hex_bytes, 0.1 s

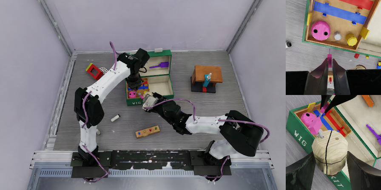R 20 802 444, -64 19 75, 57 -54 62, 51. L -60 787 496, -7 96 29, 93 -4 37, 6. Camera 955, -2 87 50, 100 2 0

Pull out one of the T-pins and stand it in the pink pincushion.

800800800800800800E0C80780480D80A80780CFFF
